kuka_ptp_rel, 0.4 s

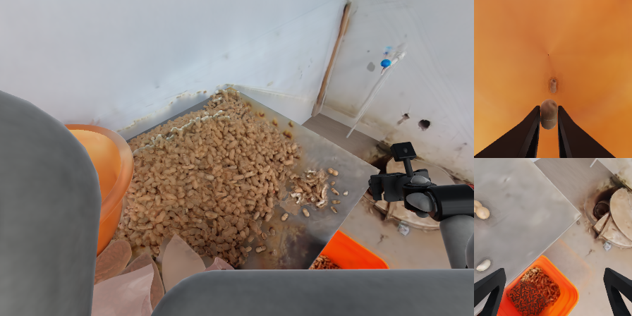R joints 27 31 24 -136 14 60 -12, 472 -367 88, 72 -12 -69, 1 -98 18, 89. L joints -51 88 -65 -83 16 17 -56, 357 564 158, 0 2 -100, -79 -61 -1, 15. Torso joints 661. Base. Camera 64 58 616, 69 0 -72, 0 -100 -1

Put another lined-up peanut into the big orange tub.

L: PTP_REL {A1 11.48, A2 -10.38, A3 3.76, A4 12.61, A5 -0.17, A6 -4.67, A7 7.33}
L: GRIP(12.9)
